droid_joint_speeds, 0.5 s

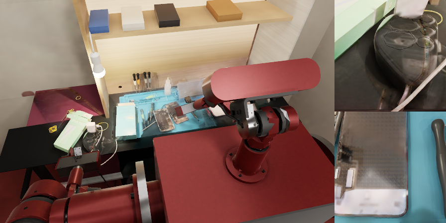R joints 141 -93 -124 -71 13 78 21, 615 -75 72, 61 17 -77, 25 -97 -1, 92. L joints -63 -91 105 -131 24 39 -19, 460 425 82, 92 0 -39, 1 -100 2, 92. Camera -185 177 962, 66 -13 -74, -19 -98 0

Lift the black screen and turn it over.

[0.04, -0.17, 0.09, 0.24, -0.10, 0.12, -0.03, 0.00, 0.00, 0.00, 0.00, 0.00, 0.00, 0.00, 0.00, 0.00]
